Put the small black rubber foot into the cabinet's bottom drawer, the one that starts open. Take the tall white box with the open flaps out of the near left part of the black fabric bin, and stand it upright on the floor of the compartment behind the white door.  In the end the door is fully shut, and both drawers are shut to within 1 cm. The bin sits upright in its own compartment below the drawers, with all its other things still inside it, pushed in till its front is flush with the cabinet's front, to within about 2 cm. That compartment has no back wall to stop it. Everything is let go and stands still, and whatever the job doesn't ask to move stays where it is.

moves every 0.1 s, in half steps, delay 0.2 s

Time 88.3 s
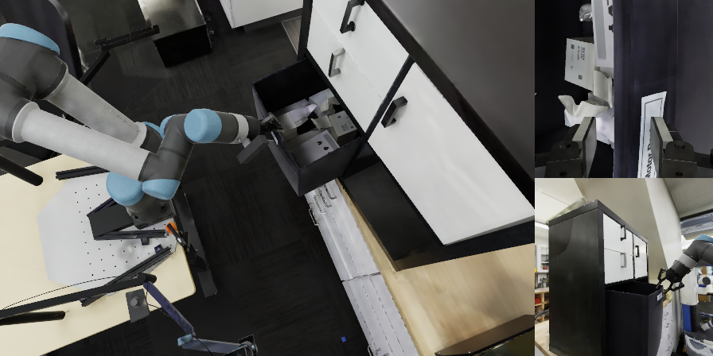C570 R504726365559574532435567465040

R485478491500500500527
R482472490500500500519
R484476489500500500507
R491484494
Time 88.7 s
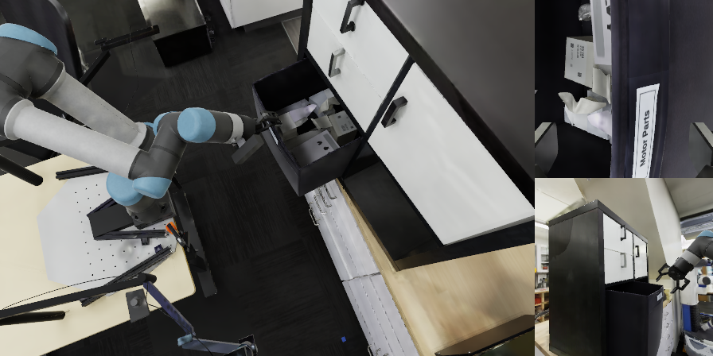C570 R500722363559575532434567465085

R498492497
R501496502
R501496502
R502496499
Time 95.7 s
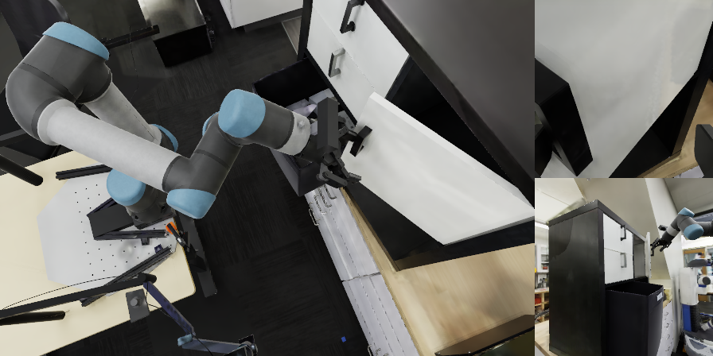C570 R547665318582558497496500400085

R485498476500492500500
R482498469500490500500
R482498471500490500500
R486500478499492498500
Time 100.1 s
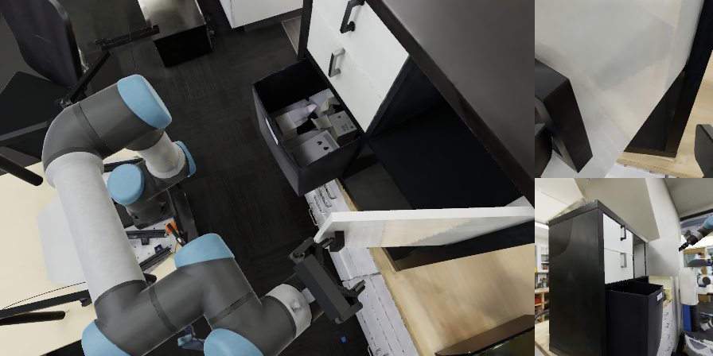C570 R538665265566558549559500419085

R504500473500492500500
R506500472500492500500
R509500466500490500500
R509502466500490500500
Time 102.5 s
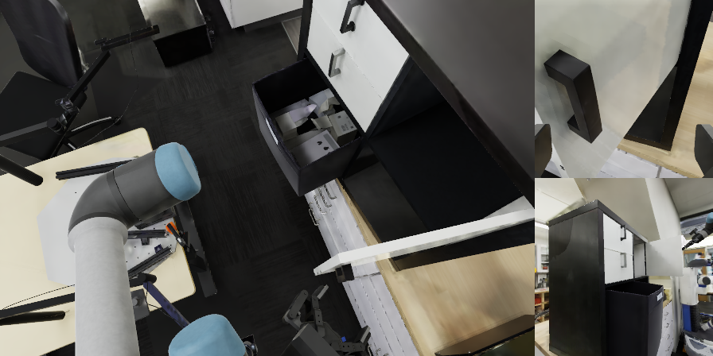C570 R534658247558558558571500429085

hold
R493500507499502503500
R473498529499506513500
R447496558494510525500
R422496583492516536500
R408502597487522539500
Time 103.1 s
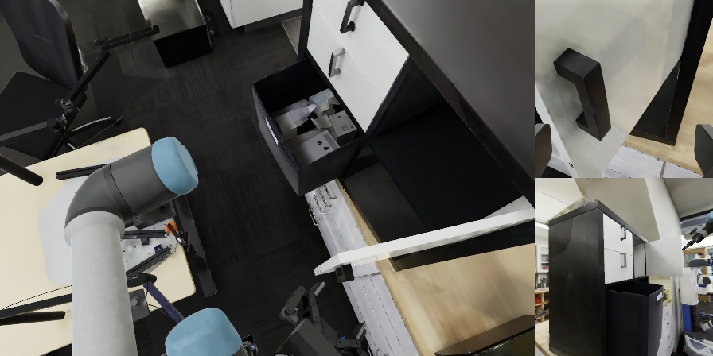C570 R530658251555562556568505427085

R401510598485526540500
R405516589485526536500
R419516570487524527500
R446512546489518516500
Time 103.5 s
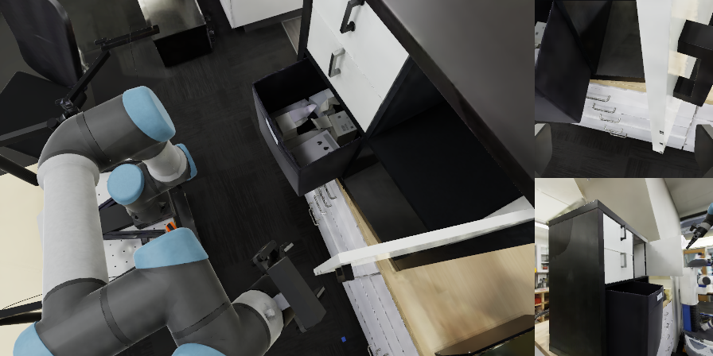C570 R515659265546577545556514419085

R476504522494508506500
R495500508
R500498504
hold
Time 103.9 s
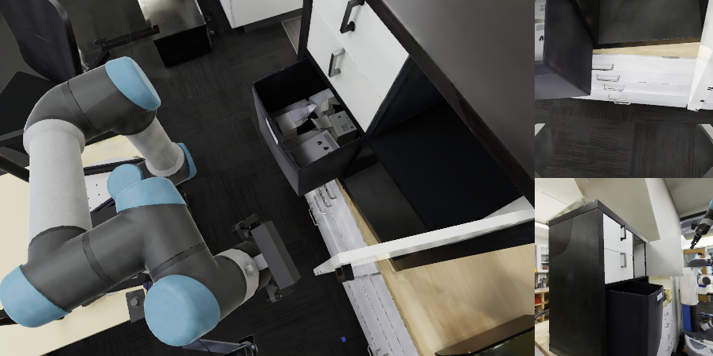C570 R506662273541584536547515413085

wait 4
R504502507499500503500
R514514526500498507500
R530530554500496512500
R544548584500494519500
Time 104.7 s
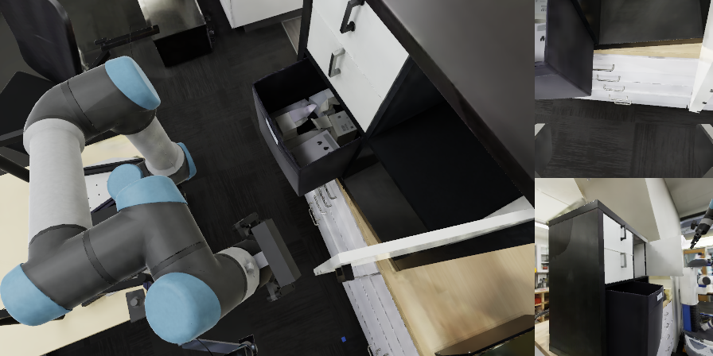C570 R507662275540584536547515413085

R554560610498494523500
R557572637496494527500
R557582660492494529500
R548588680488494529500
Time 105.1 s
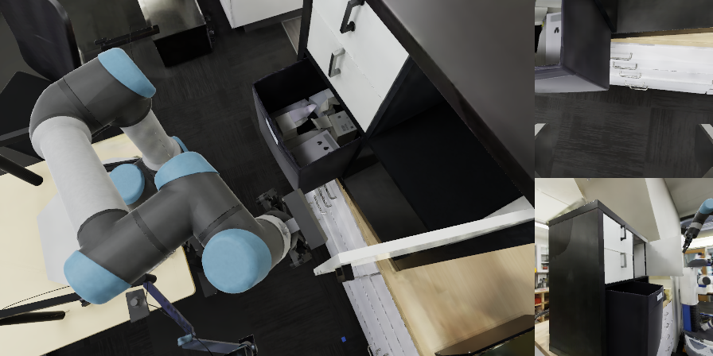C570 R514671290529588537548520414085

R539592696484496527500
R524594705481496522500
R508590710479498518500
R490586708475498513500
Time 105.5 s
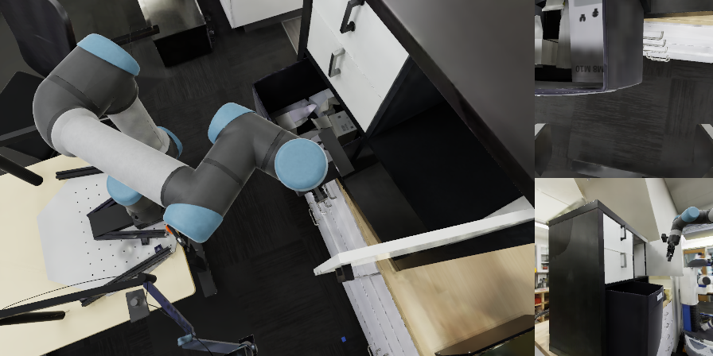C570 R523689328510595528547521414085

R476582700475500509500
R463576687477500505500
R454566667481502500500
R451558643485502498500
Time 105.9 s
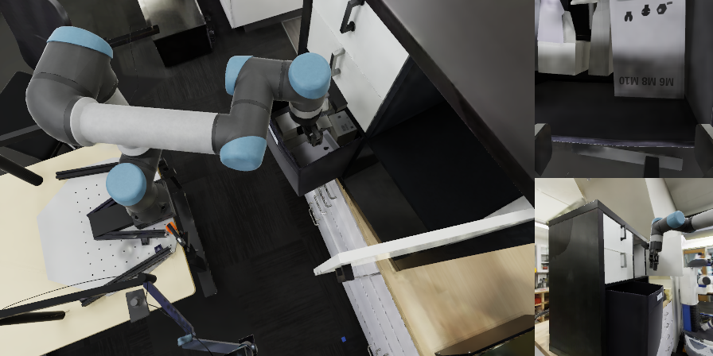C570 R521702362504599515547512412085

R454548617486502497500
R462534586491500496500
R476522551493500497500
R490510521
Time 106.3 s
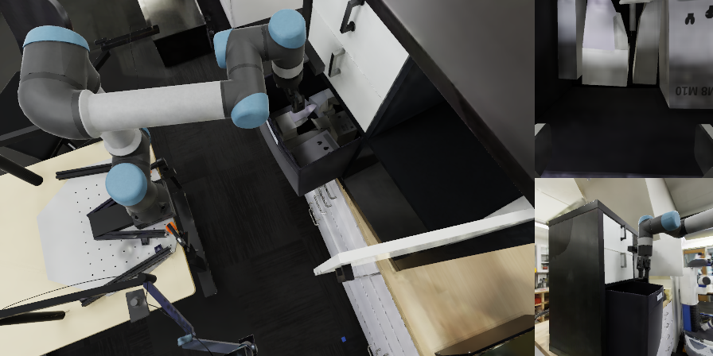C570 R512713389506600505546502411085

R499504506
hold
hold
hold
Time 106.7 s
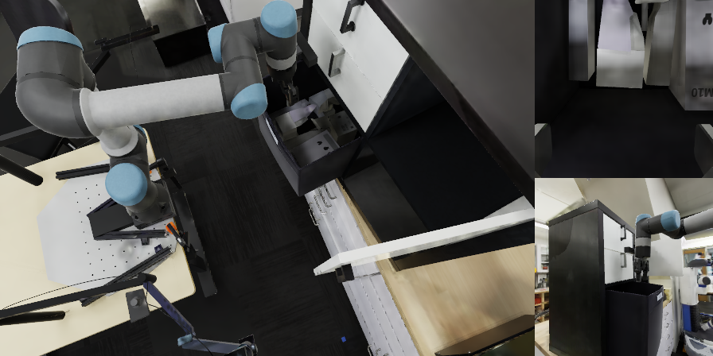C570 R510714392507600504546500411085

R506522501
R519576507500502500500
R527644513500504500500
R522692517501506502500
R507704515501506502500
R492678510
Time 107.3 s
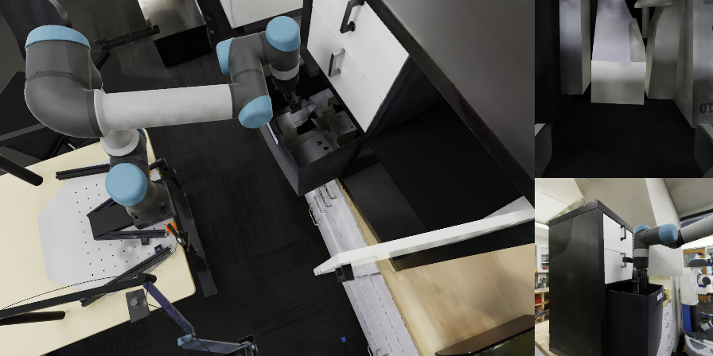C570 R514731393507600504545500410085

R489622505500504500500
R491556501
R497516499
hold
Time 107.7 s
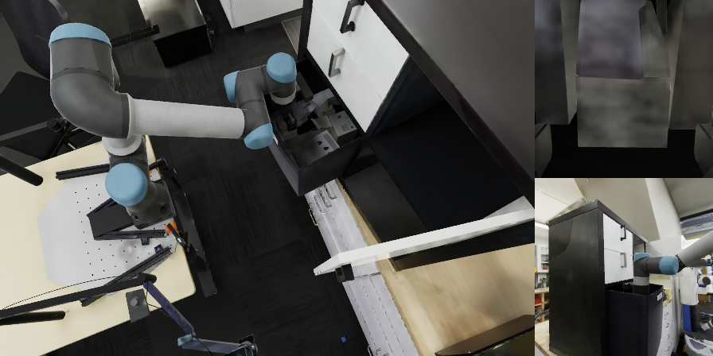C570 R513759395507600504542501409085

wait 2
R503512501
R507524503
R508532505
R508528505
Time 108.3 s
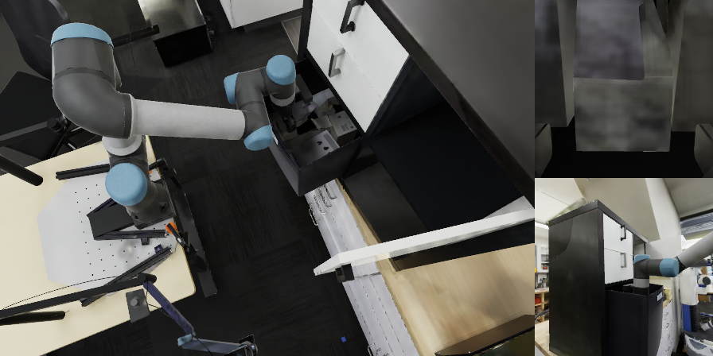C570 R513761395507600504542501409085

R507526503
R506526501
R504526502
R504522502
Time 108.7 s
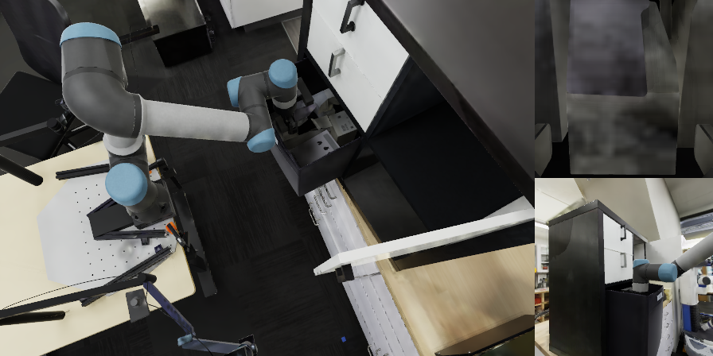C570 R514766396507600504542501409085

R504518502
R501516502
R500516500
R500514500
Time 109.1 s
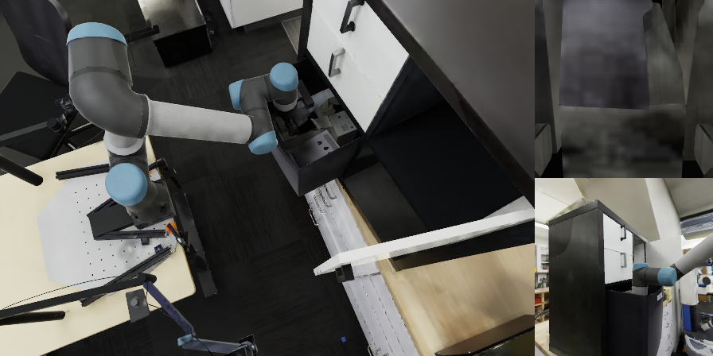C570 R515770396507600504542501409085

R500510500500500500493
R500506500500500500493
R500504500500500500488
R500502500500500500494
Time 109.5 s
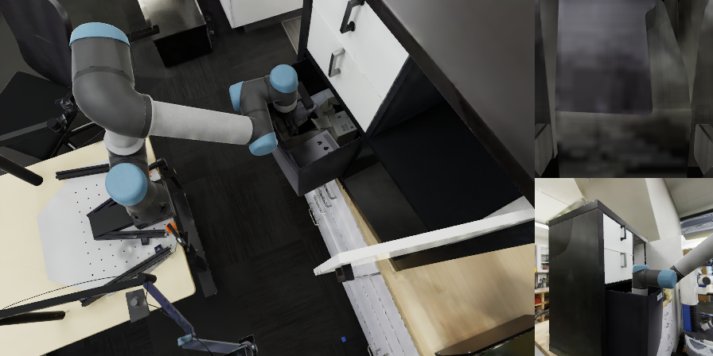C570 R515772396507600504542501409081

R500500500500500500460
R500498500500500500460
R500496500500500500460
R500494500500500500460
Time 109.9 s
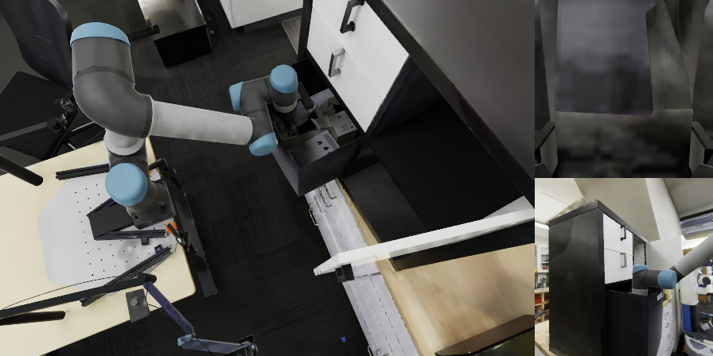C570 R515772396507600504542501409061

R499490498500500500460
R499488498500500500460
R498476497500500500460
R499470498
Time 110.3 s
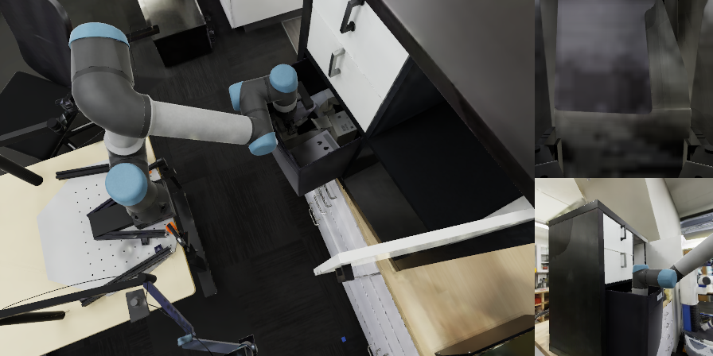C570 R515771396506600504542501409058

R499468498
R502478499
R502488499
R502492499
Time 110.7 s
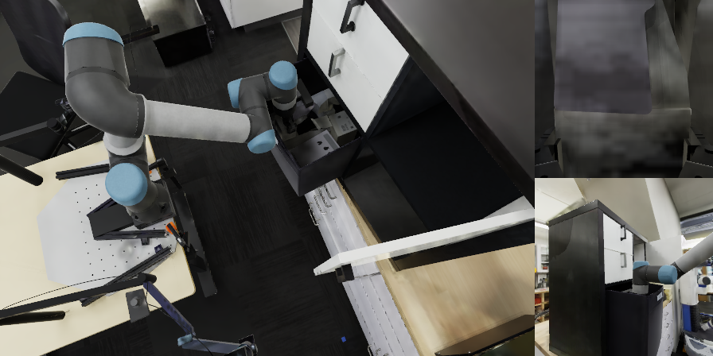C570 R514767396506600504542501409058

R502494499
R502494499
R502494499
R502496499
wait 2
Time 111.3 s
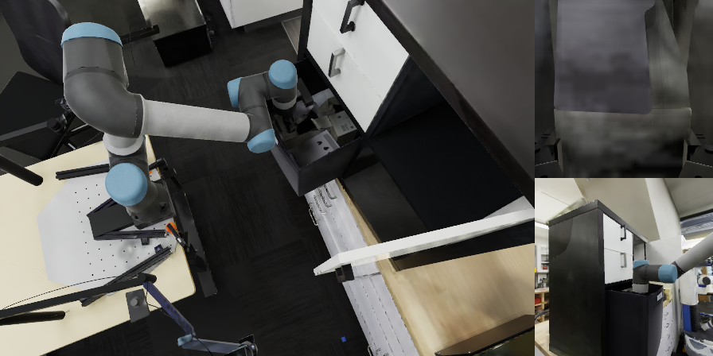C570 R514766396506600504542501409058

hold
R501474497502500499490
R497408492505498492490
R488326484511496484490
R469266477514494477490
R447256472515494476490
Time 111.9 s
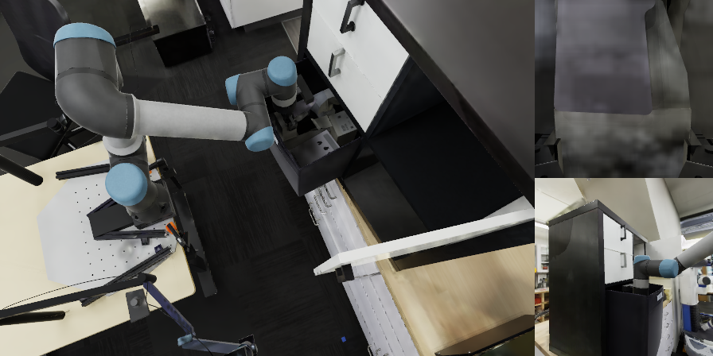C570 R514752394510599507543501410058

R433286474513494480490
R446358482508496486490
R473434491503498493490
R494486499
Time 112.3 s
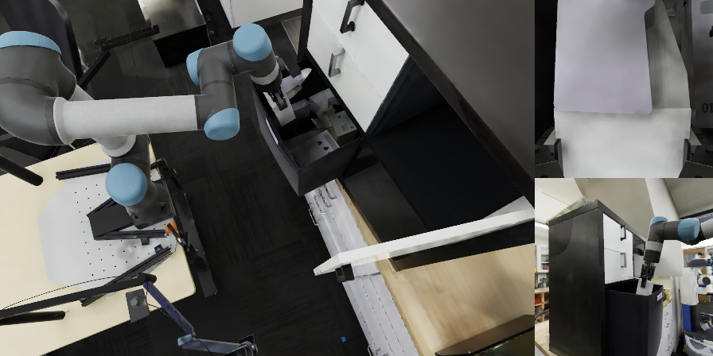C570 R505716390522596515546503411058

hold
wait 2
R514488481500504500490
R548452427498510501490
R583408355496520500490
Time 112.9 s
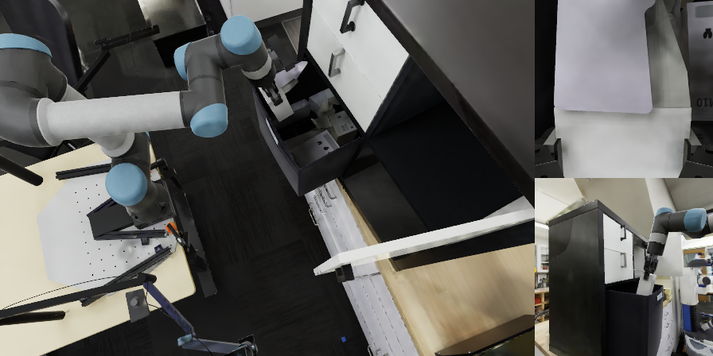C570 R503710389524596515546503411058

R594376298492526503490
R577368275492528503490
R549384294495524503490
R522424356497516502490
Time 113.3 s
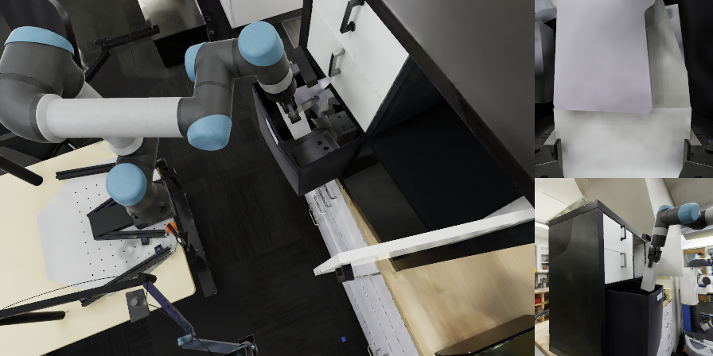C570 R516693362525596509535500406058

R507468434499508503490
R502494485
hold
hold
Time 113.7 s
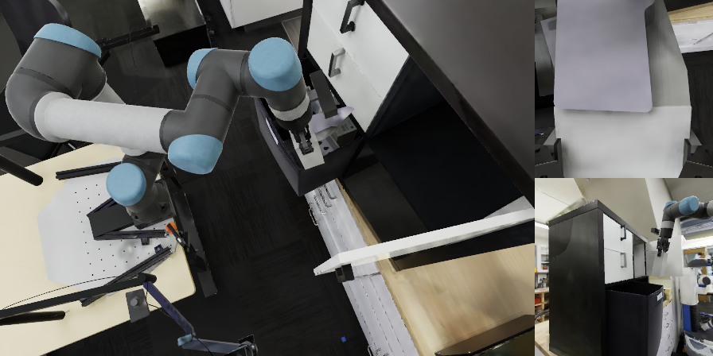C570 R520680339525597505526498403058

R502504499
R502504499
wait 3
R512500497500498500490
R542496488499494503490
R583492478499488506490
R619496467498484508490
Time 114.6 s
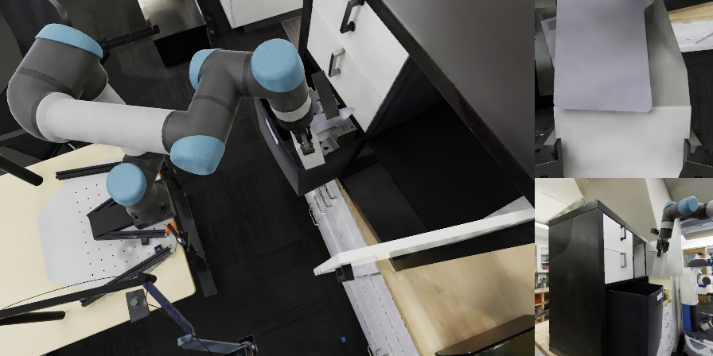C570 R522680339524597505526499404058

R643508461496480509490
R654524459496478509490
R650538459496478509490
R632546466498480508490
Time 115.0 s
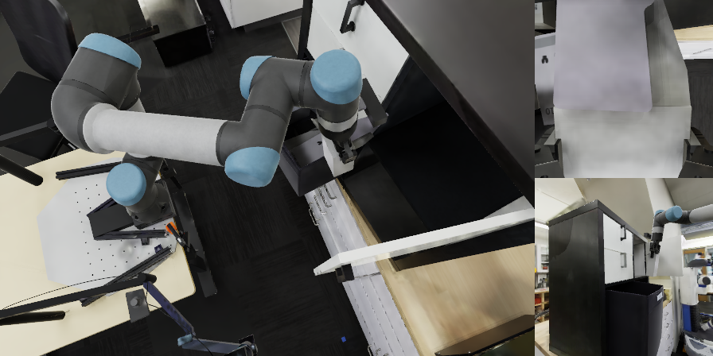C570 R544680333518598506536499407057

R602546473498484508490
R564534485499488506490
R527516494499494503490
R507504500
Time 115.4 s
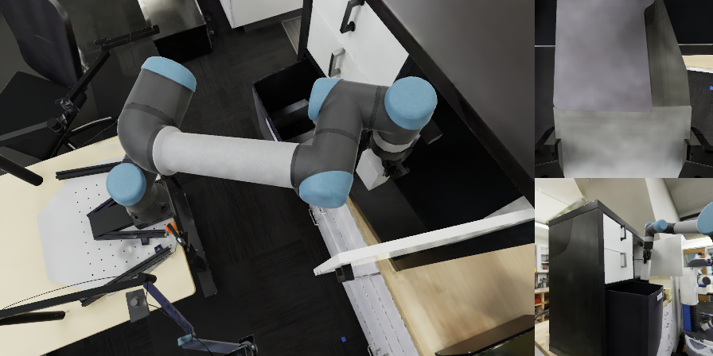C570 R566688326513599507547500412057

hold
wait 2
R506500506
R515500509
R516500511503500493490
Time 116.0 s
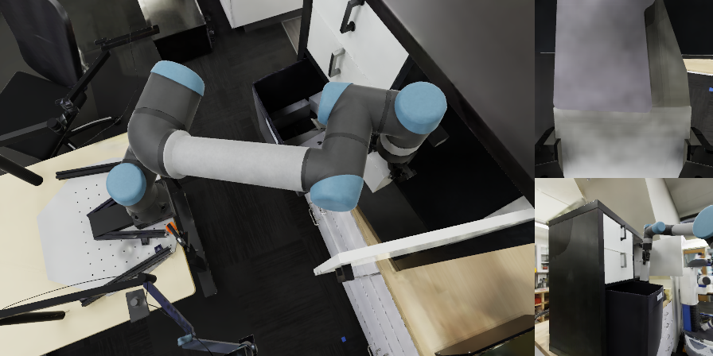C570 R568689326512599507548500413058

R514500508508500486490
R512500507512500478490
R514496508515500471490
R514492510519500467490
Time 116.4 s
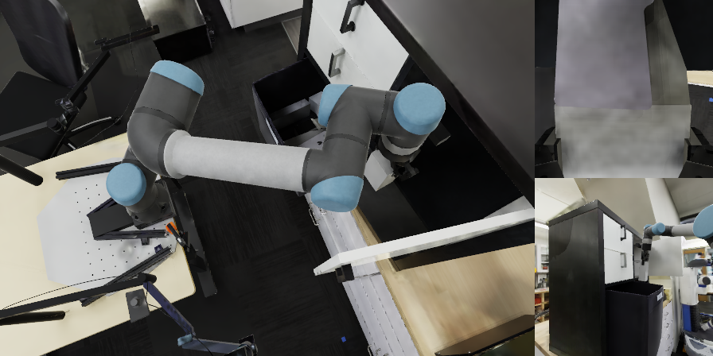C570 R571690327517598510548500413058

R514490510520500461490
R513490509520500461490
R510492508520500461490
R508492505518500465490
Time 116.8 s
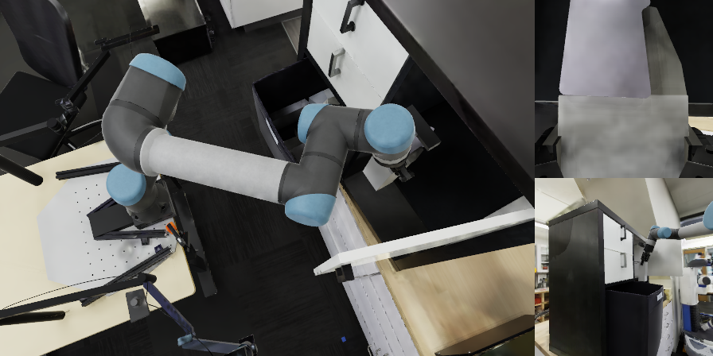C570 R574690329536591521548501412059

R505492504517500468490
R502492503511500476490
R500492504508500483490
R499492503504500491490
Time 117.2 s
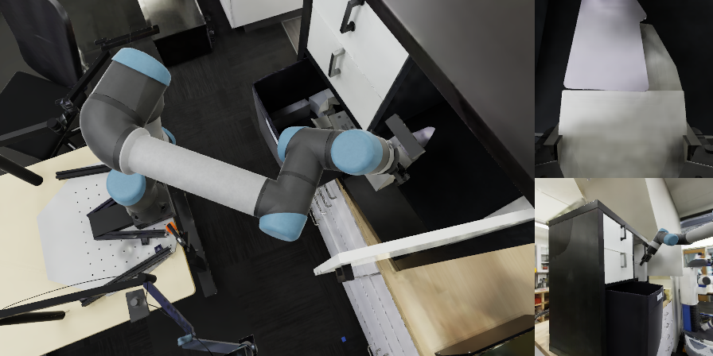C570 R575689329554578530548500412058

R499492503503500493490
R496490500
R492488498
R491476496500502500490
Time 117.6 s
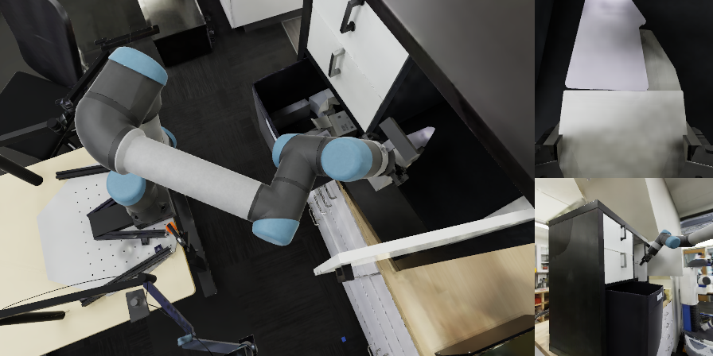C570 R575689330558575532548500412058

R491468496
R493474497
R494474499499504498490
R497468499499506498490
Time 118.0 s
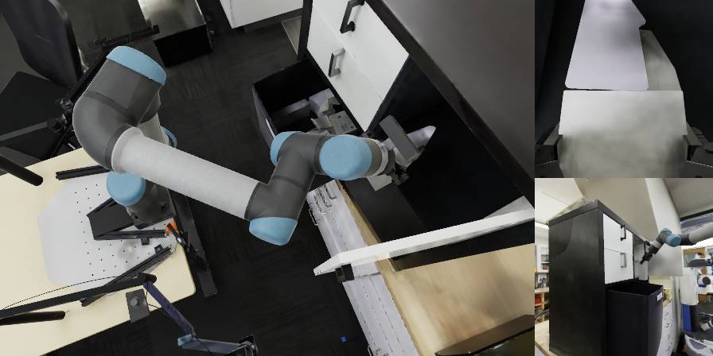C570 R574686329558575532548501412058

R498460501499506498490
R498460501500506500490
R497470502
R498482501
